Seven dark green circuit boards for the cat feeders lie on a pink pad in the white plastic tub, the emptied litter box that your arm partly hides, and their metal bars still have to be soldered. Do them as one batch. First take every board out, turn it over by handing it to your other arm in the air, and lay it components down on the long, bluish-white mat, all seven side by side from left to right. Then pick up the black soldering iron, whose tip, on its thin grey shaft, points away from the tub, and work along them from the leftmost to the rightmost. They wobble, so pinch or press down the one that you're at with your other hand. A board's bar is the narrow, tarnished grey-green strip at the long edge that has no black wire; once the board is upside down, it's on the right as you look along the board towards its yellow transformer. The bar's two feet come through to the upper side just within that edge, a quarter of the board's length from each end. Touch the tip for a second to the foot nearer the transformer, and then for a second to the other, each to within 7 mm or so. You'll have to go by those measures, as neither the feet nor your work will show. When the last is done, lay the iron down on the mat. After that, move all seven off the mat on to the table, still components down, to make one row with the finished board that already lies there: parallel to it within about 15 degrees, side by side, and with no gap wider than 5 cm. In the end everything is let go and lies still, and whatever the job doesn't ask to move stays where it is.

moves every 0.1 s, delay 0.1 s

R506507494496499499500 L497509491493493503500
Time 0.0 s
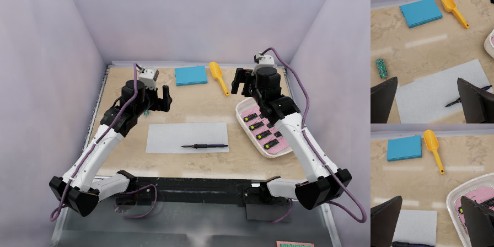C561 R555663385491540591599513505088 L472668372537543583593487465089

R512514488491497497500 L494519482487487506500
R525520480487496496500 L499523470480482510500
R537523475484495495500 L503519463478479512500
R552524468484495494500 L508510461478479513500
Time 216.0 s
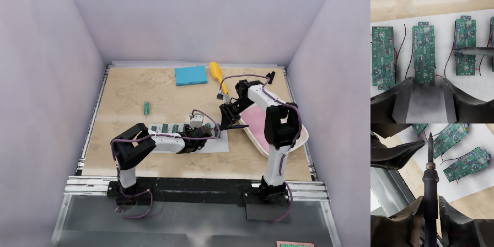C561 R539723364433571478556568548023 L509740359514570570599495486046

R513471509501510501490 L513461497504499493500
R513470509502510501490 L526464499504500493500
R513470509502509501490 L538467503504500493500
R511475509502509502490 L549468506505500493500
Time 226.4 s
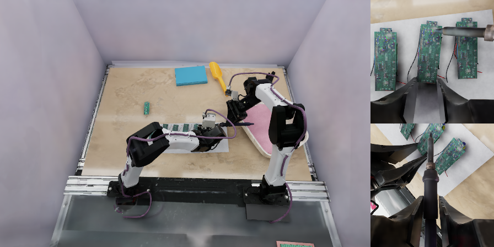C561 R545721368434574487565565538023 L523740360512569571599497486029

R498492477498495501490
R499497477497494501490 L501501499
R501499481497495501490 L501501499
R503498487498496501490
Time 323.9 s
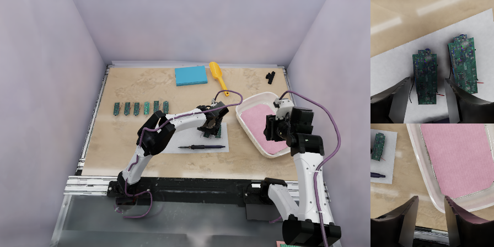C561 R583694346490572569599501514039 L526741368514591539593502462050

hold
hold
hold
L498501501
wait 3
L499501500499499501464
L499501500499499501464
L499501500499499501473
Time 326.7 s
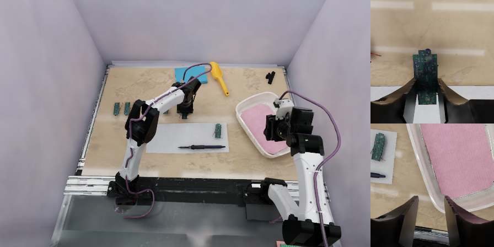C561 R583694346490572569599501514039 L490733397495593536600505501029

L474496549510497495490
L489514530507501496490
L501523518505503497490
L507517508504505497490
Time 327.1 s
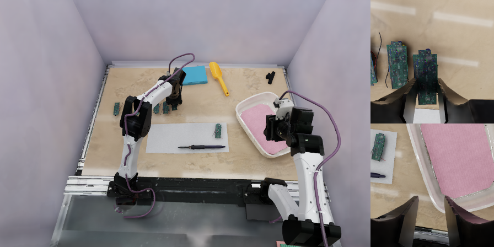C561 R583694346490572569599501514039 L480737407494592539600503508029

L507510504503505498490
L507501505504505498490
L507496506504505498490
L507494505504504498490
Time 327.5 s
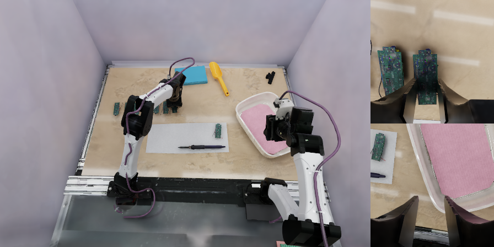C561 R583694346490572569599501514039 L481741407494592539600503508029

L506494504504504498490
L506494504504504498490
L506494504504504498490
L506493504504504498490
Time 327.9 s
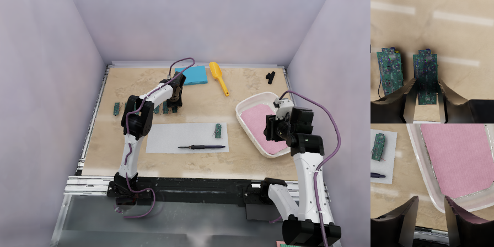C561 R583694346490572569599501514039 L481741407494592539600503507029

L506492504503503498490
L506491504503502498490
L505491504503501498490
L505491504503501498490
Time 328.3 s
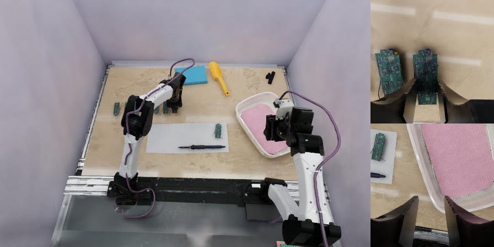C561 R583694346490572569599501514039 L481742407495592539600503505029

L504492504503500498490
L501493500
L499495498
L498497497
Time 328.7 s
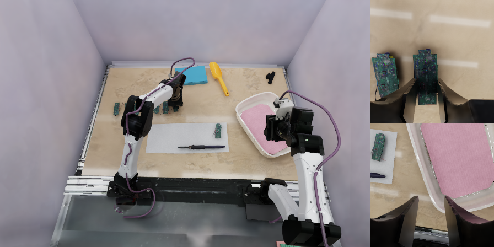C561 R583694346490572569599501514039 L482740409498590543600500504029

L498500497
L498502497
L498502496
L498502497
L498502497
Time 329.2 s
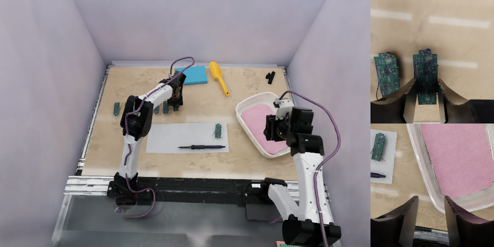C561 R583694346490572569599501514039 L482739409498590543600500504029

L499502498
hold
hold
hold
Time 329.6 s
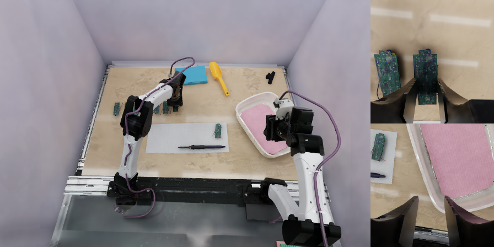C561 R583694346490572569599501514039 L482739408498591541600501504029

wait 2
L499504500
L499507499499500501490
L499509499
L498510499
L499510499
L499510499
L499509500499501501519
L499508500499501501519
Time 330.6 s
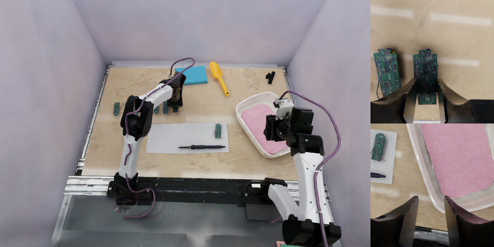C561 R583694346490572569599501514039 L482740408497591541600501504029

L499508501499501501517
L499508500
L499508500
L499508500
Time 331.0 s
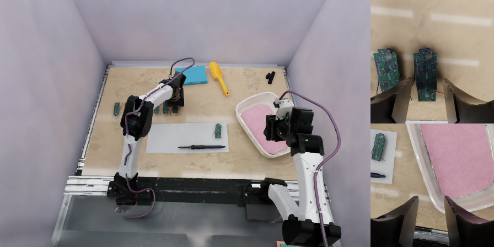C561 R583694346490572569599501514039 L482740408497591541600501504046

L499507500
L499505500
L499502500
L500495501501500500500
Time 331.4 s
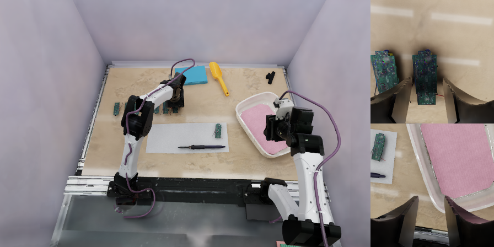C561 R583694346490572569599501514039 L482742408497591540600502504046

L500490502503500499500
L501480504505500498500
L502471506507500497500
L501461502505499498511
L500450498503498499511
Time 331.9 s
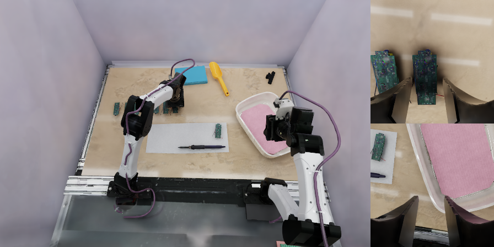C561 R583694346490572569599501514039 L482741408497591541600501504049

L516445489504499499508
L533441482505499498500
L553449470506501497500
L565459462505501496500
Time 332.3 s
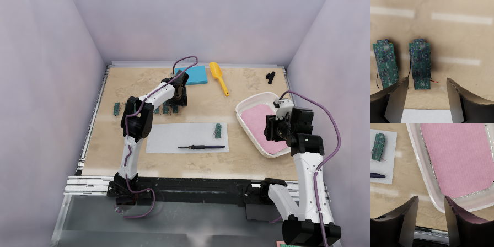C561 R583694346490572569599501514039 L489733403498591541600502501057

L566468457503501497500
L562472458503500497500
L559474460502500497500
L558480459501500498500
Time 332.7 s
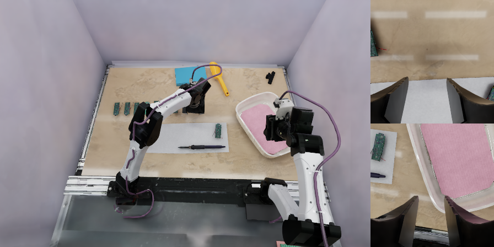C561 R583694346490572569599501514039 L512728388503590543600500492057

L558485460501500499500
L558491459500501500500
L553498465500501499500
L548501472501501498500
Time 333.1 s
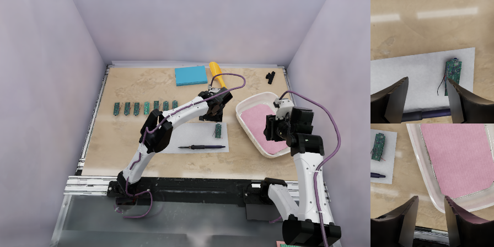C561 R583694346490572569599501514039 L533727374508590543599498484057

L530509485
L516515494502498498500
L503514500501497500500
L497511503502497500500
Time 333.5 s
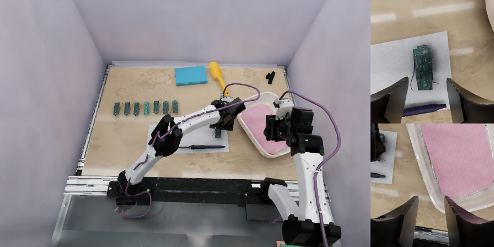C561 R583694346490572569599501514039 L541733369510590542598498481057

L497504504502497500500
L497501504502497500500
L499495504502497499500
L500494504502497499500
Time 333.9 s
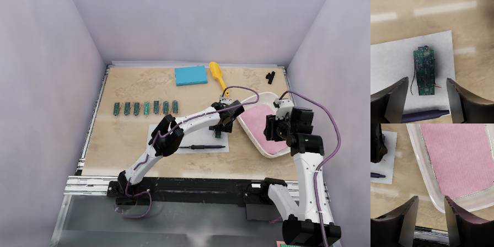C561 R583694346490572569599501514039 L540735369509590542598499481057

L499494504502497499500
L499494504502497499500
L499494503501497499500
L500494503
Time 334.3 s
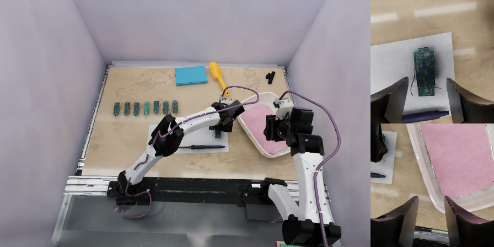C561 R583694346490572569599501514039 L540735369508590543598499483057

L500494502
L500495502
L500495502
L500495502
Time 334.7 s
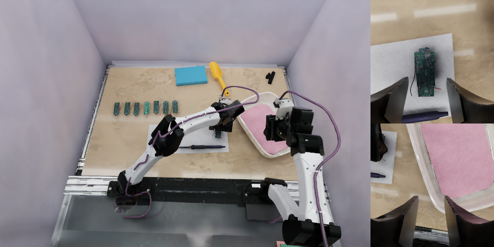C561 R583694346490572569599501514039 L540735369508590543599499484057

L500495501
L500496501
L499498500
L499498500
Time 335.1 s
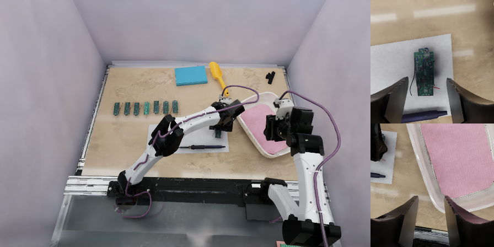C561 R583694346490572569599501514039 L540734369508590543599499484057

hold
hold
L501498500
L501498500
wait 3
L499505500500500501500
L498511499499500502500
L498516499498500503500
L497522498498500504500
L496524498498500504500
L496527497497500505500
L496526498497500505500
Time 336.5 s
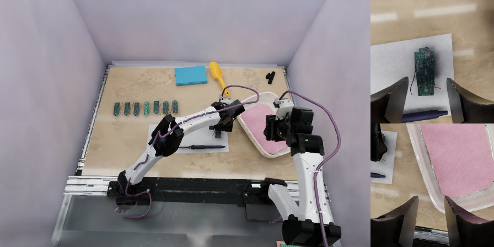C561 R583694346490572569599501514039 L540735369508590543599499484057

L496526498497500505500
L496522498498500504500
L497517498498500503500
L497515498
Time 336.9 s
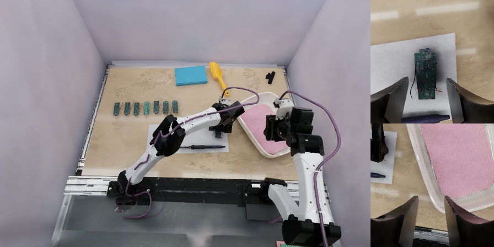C561 R583694346490572569599501514039 L540737369506590542599501484057

L497515498
L498515498
L498513499
L498509499
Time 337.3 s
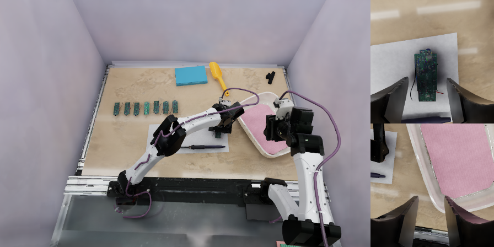C561 R583694346490572569599501514039 L539740369504591541599502484057

L499503500
hold
hold
L500500500500501500460
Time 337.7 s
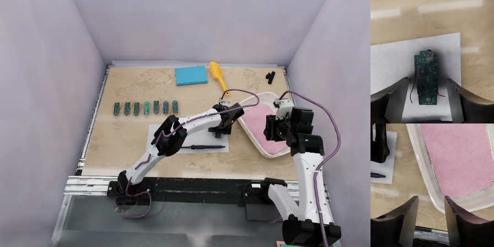C561 R583694346490572569599501514039 L539741369504591541599503484057

L500500500500501500460
L499500499500500500468
L499500499500500500487
L499501499500500500487
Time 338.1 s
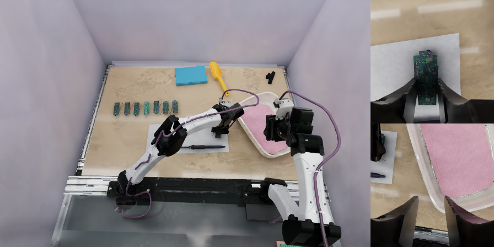C561 R583694346490572569599501514039 L539741369504591541599502484028

L499501499500500500487
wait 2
L496497497499500502490
L492493496498500503490
L492479496499499503490
L492464497499498503490
L483454514500497500490
L475449533503496497490
L455463550503494497490
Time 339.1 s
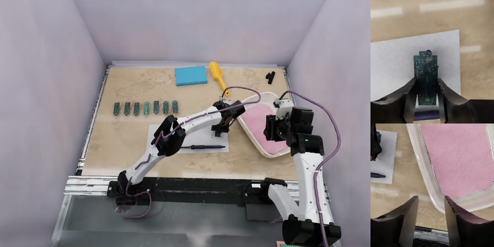C561 R583694346490572569599501514039 L538736369503592540599504485028

L439468562503494497490
L432472564502494497490
L435476561502496496490
L444478558503498495490
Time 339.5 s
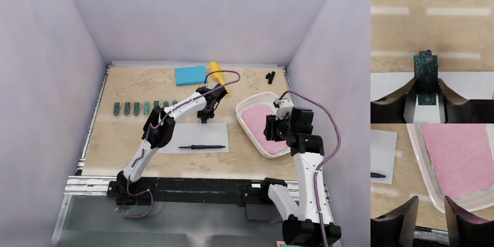C561 R583694346490572569599501514039 L515732391496591540600505499028

L449480555504499495490
L462489546505500494490
L474499540506501494490
L489510524505502495490
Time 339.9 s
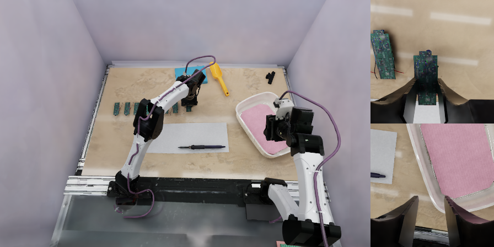C561 R583694346490572569599501514039 L499732405494591541600504506028

L499519511503503496490
L506517501501504497490
L507512498500504498490
L508503501500504498490
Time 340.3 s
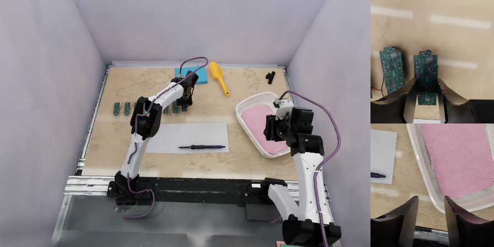C561 R583694346490572569599501514039 L494739408495591542600503507028

L508500501500503498490
L508499500500503498490
L508499500500503498490
L508499500500503498490
L508499500500503498490
L507499500500503498490
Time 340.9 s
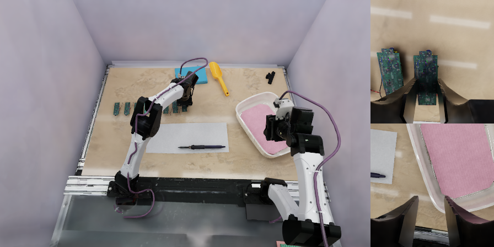C561 R583694346490572569599501514039 L494739409495591542600502506028

L506499501
L505498501
L504498501
L503497501
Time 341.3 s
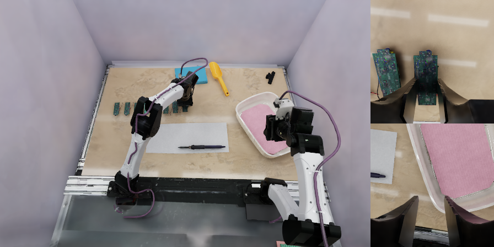C561 R583694346490572569599501514039 L495740408497591541600501504028

L502497502
L501496502
L500497503
L500498502
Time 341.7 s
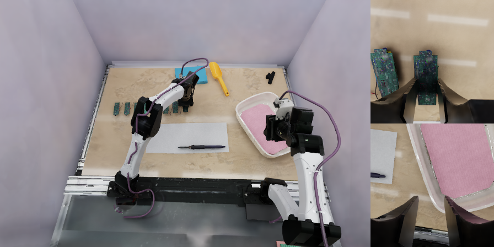C561 R583694346490572569599501514039 L496740408498591542600501503028

L499498501
L499500500
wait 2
L498503500
L498506499499499501490
L497508499
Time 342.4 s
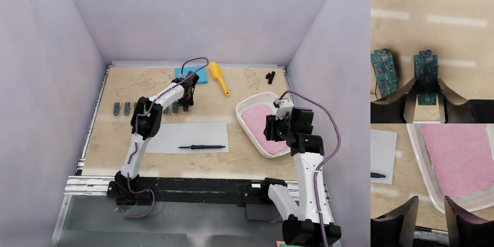C561 R583694346490572569599501514039 L496739409498591542600500503028

L496510498498498502490
L497509498498499502490
L497507499
L497504499499498501519
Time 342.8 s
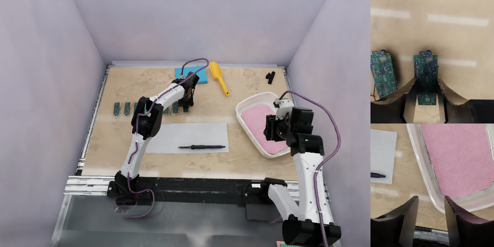C561 R583694346490572569599501514039 L496741409498591541600501503028

L497501500500498501519
L497501500499499501517
L497501500
L497501500
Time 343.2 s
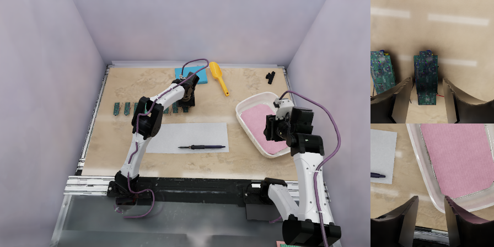C561 R583694346490572569599501514039 L496741409498591541600501503046

L497501498
L496502497
L496502498
L497501499
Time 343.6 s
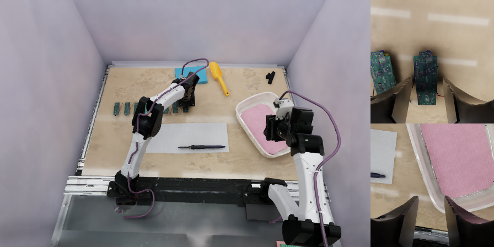C561 R583694346490572569599501514039 L496741408497591541600502503046

L498495501501499500500
L499489502502499499500
L501480504505499498500
L502470506506499497500
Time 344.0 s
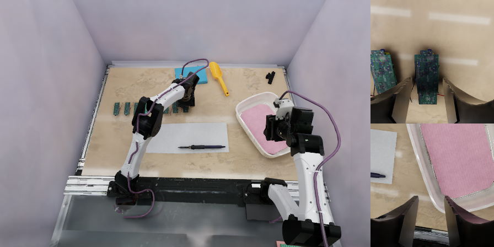C561 R583694346490572569599501514039 L496742408497592540600502503046

L501459504506499497500
L501447502506499497500
L501433495506499496500
L500423489506499496500
L501427482505499497500
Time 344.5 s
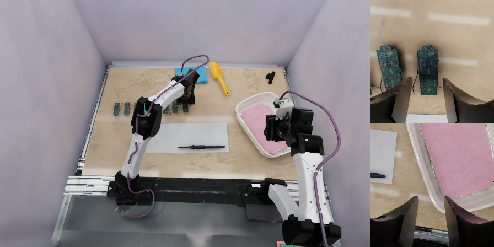C561 R583694346490572569599501514039 L495732408497591541600501504046

L502436478504499498500
L503453479503500498500
L503467481
L501477488
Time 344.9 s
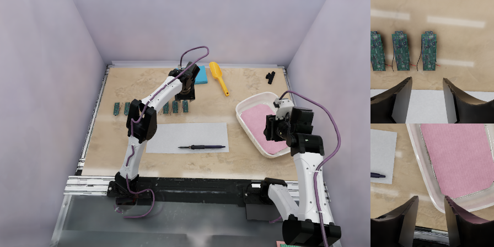C561 R583694346490572569599501514039 L496719404498590543600500504046

L501482492
L501483494503499499500
L502482495503500498500
L502482496504500498500
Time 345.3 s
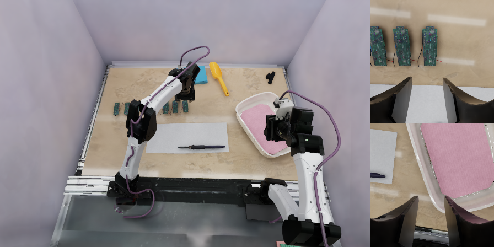C561 R583694346490572569599501514039 L495719402497591542600501504046

L503482496504500498500
L503484496503500498500
L502490497
hold
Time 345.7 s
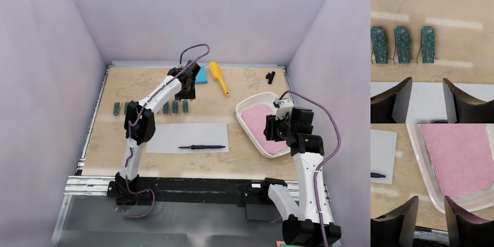C561 R583694346490572569599501514039 L497712402500589546600498504046

L498507499
L498508499
L498507500
L499506500
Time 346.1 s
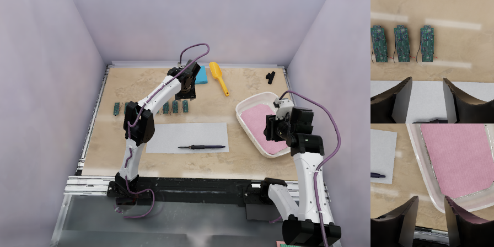C561 R583694346490572569599501514039 L497713401500589546600498504046

L499505501
L499505501
L499505501
L499505501
L499505501
L499504501
L499504501
L499502501
hold
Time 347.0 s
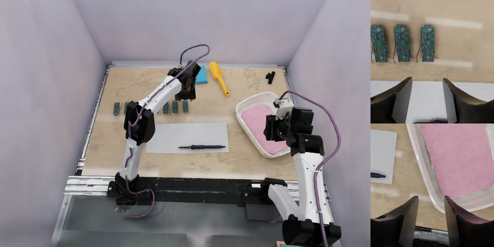C561 R583694346490572569599501514039 L496714401499589545600499504046

hold
hold
hold
hold
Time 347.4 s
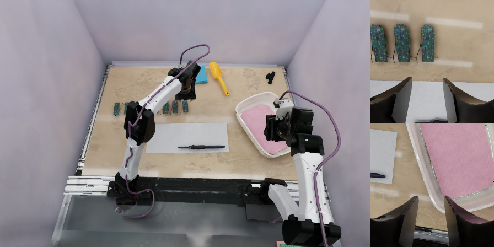C561 R583694346490572569599501514039 L496714401499589545600499504046

hold
hold
hold
hold
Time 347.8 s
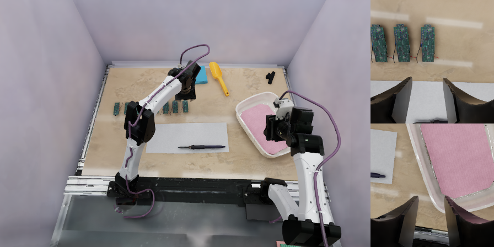C561 R583694346490572569599501514039 L496714401499589545600499504046

hold
hold
hold
hold
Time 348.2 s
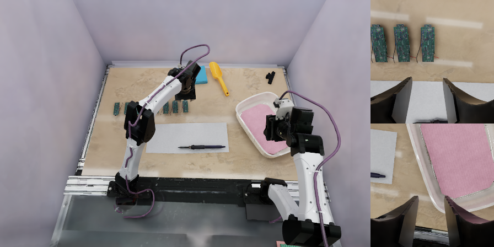C561 R583694346490572569599501514039 L496714401499589545600499504046

done
